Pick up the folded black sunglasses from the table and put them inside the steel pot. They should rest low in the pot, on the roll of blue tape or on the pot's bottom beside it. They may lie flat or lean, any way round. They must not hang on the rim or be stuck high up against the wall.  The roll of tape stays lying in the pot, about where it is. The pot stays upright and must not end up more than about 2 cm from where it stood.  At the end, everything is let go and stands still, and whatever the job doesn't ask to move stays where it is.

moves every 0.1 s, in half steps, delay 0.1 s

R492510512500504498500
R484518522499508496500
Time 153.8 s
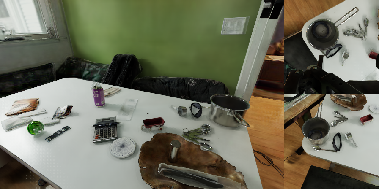C525 R601495381496600503418499442087e664428274

R465544548500518492500
R449566571502526487500
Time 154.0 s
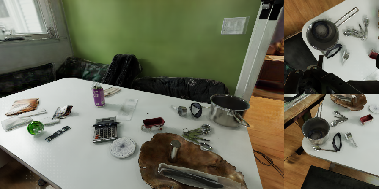C525 R600497382497600503417499444087e663428275

R435592592501534484500
R430608608500540480500
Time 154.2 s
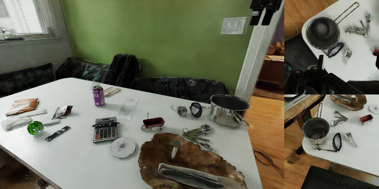C525 R596502385499600504414501449087e659426280

R429620616500542478500
R429626618502544477500
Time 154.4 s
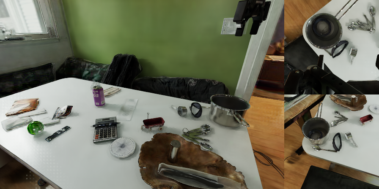C525 R591510391503600504410505457087e652424288

R431632616502544477500
R432634611502546477500
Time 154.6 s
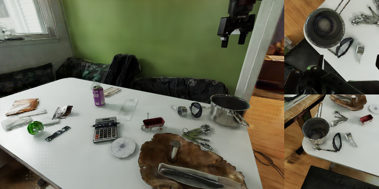C525 R587517396508600503407508465087e646423296

R435638605502546479500
R437642602502546479500
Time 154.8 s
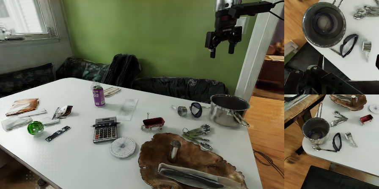C525 R583528403513599502404513475087e638424307

R443650595502544479500
R446654590502544479500
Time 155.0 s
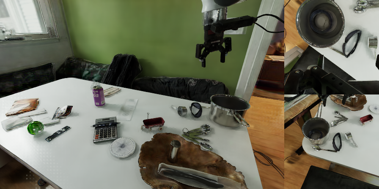C525 R578541410520598500403519489087e629428320

R450658579502544481500
R455660572504544481500
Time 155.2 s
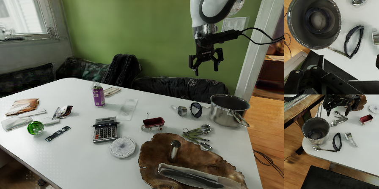C525 R575553415524597497403524499087e623434330

R465650562504540481500
R476642554505534483500
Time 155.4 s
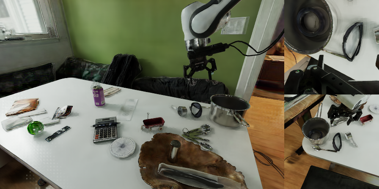C525 R572565418528596493405528510087e616441339

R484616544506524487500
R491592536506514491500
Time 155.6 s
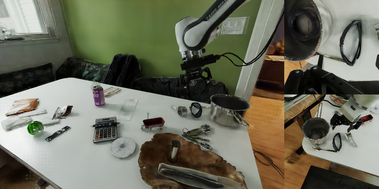C525 R571576420531595491407532517087e611448345

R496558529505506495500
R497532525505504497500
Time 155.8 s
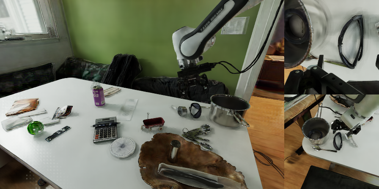C525 R570584421532594490408533520087e609453348

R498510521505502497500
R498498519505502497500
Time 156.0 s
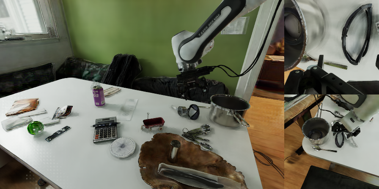C525 R570587422532594490408534521087e608455350

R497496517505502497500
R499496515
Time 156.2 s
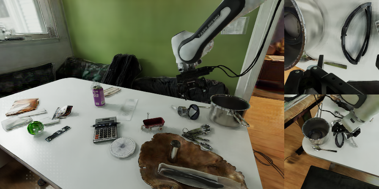C525 R570587422532594490408533521087e607456350

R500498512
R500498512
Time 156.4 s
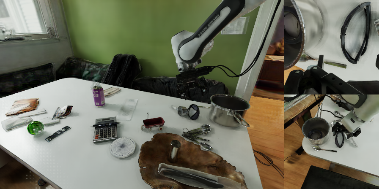C525 R570587423532594490408533521087e607456350

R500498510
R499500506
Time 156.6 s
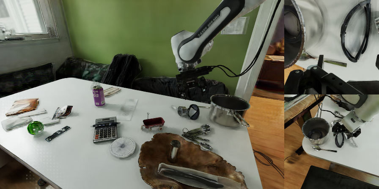C525 R570587423532594491408534522087e607456350

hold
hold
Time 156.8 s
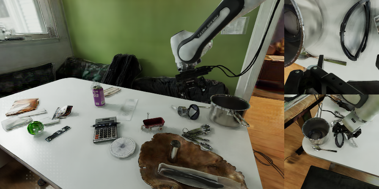C525 R569587424533594492409534522087e607456350

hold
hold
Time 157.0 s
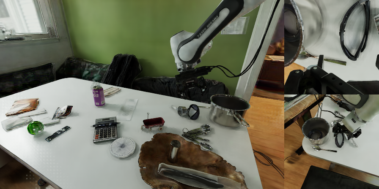C525 R569587424533594492409534522087e607457350

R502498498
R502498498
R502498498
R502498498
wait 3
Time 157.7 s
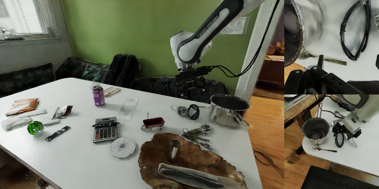C525 R570587424533594492409534523087e607457350

R491504485505510513500
R482512471507520527500
R481520465509524535500
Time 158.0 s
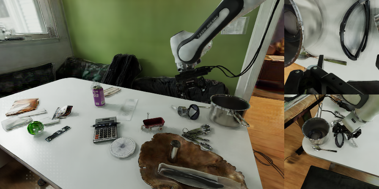C525 R569588424532595492409533525087e607456350

R490522461509524535500
R500512467505518526500
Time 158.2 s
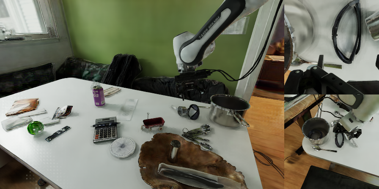C525 R567590423524597493408525530087e608455350

R501500473503512518500
R498492478503506514500
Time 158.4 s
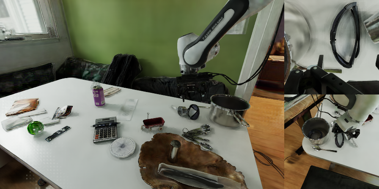C525 R567592422520598494408521534087e609454349

R495488483500504512500
R497490482500504510500
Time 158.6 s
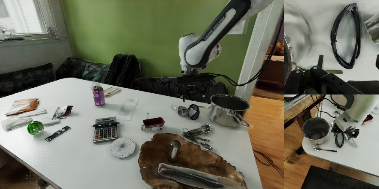C525 R567592421519598494408519535087e609453349

R497490484500504508500
R500492488499502506500
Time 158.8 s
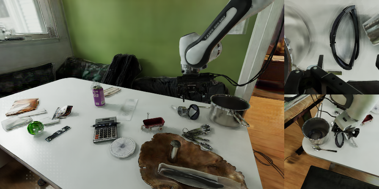C525 R567592421517598494408518535087e610453349

R500494492
R501498496
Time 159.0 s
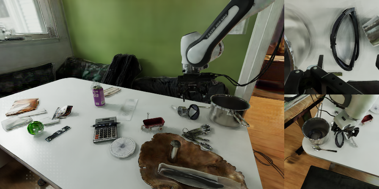C525 R567591420515599494408517536087e611452348

hold
hold
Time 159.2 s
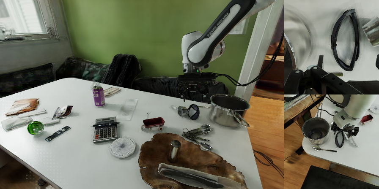C525 R567590419515599494408516537087e611451348

hold
R498502502
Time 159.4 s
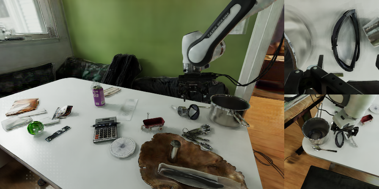C525 R567591419515599494408516537087e612451348

R498502502
R499502504
R499502504
R499502504
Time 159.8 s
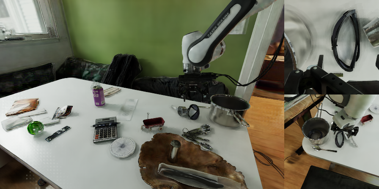C525 R567591419515599494408516536087e612451348

R499502504
R499510504500500500486
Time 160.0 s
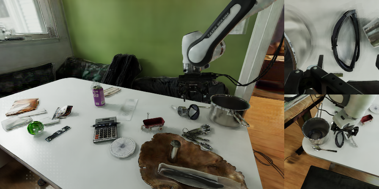C525 R567591419515599494408516536087e612451348

R499518506500500500486
R503536505500500500489
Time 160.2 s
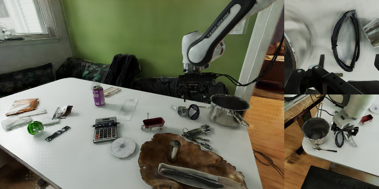C525 R567591419515599494408516536079e611451348

R505552507
R507562507
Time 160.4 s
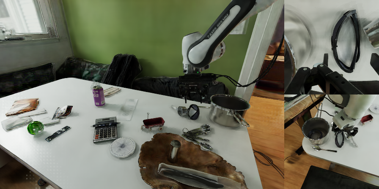C525 R567592419514599494408516536074e611452348

R507566507
R507560505
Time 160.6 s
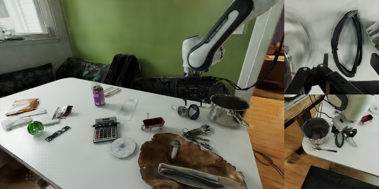C525 R568595419514599493408516536074e611453350

R505552507
R504536507
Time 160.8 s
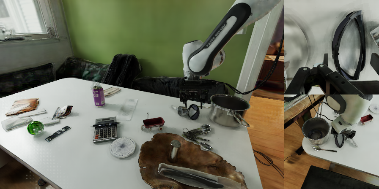C525 R568601418514599493408516536074e610456351

R504524509
R502514510
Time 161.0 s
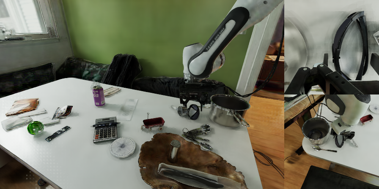C525 R569603417514599493408516536074e609457352

R502510510
R500508510
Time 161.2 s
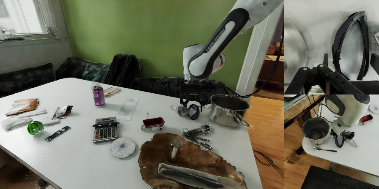C525 R569604418514599493408515536074e609457352

R500508510
R502508510
R502508510
R502506508
R499506506
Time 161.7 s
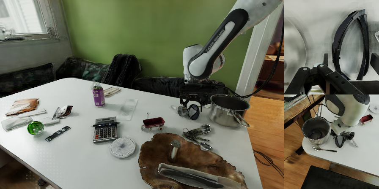C525 R569604418514599493408515536074e609458353

R499502504
hold
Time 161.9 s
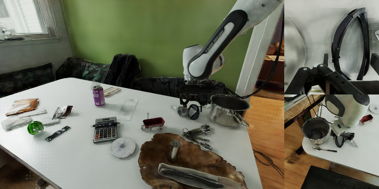C525 R569605419514599493408515536074e609458353

hold
hold
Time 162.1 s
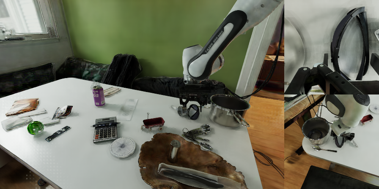C525 R569605419514599493408515536074e609458353

hold
hold
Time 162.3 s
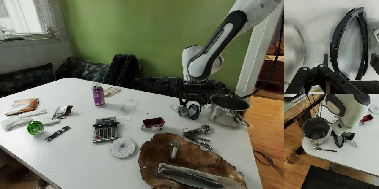C525 R569605419514599494408516536074e608458353

hold
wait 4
R502498498500502500460
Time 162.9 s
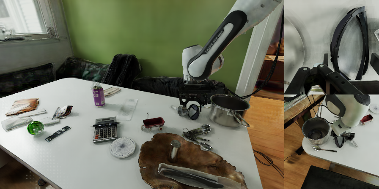C525 R569605419514599494408516536074e608458353

R502498498500502500460
R502498498500502500460
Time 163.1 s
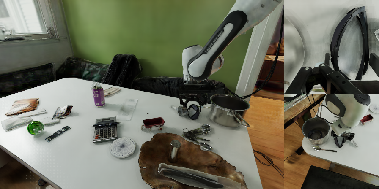C525 R569605419514599494408516536065e608458353

R502500498500502500460
R502500498500502500460
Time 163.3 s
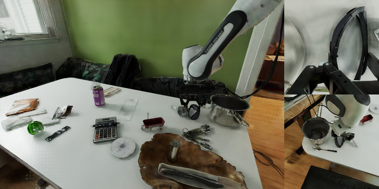C525 R569605419514599494408516536060e608458353

R502500498500502500460
hold
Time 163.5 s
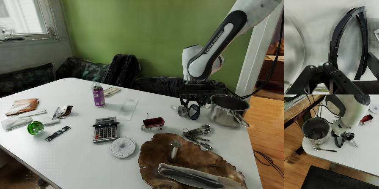C525 R569605419514599494408516536060e608458353

hold
hold
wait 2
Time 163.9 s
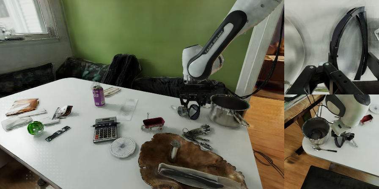C525 R569605419514599494408516536060e608458353

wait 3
R500488498
R498476498
R494446501
R492416502
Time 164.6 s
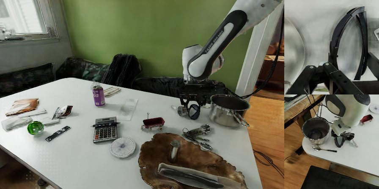C525 R569605419514599494408516537060e608458353

R496382499501500504490
R499358494502500510490
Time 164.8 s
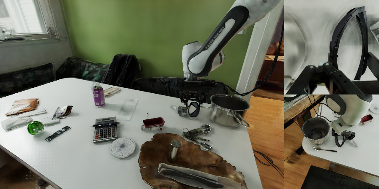C525 R568599420514599495408515537060e610455351

R521348482506498519490
R541348470505498527490
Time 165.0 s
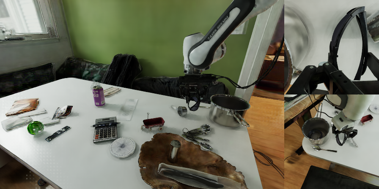C525 R568590422512599497408512538060e612450347

R579370456505496524490
R604390449504496520490
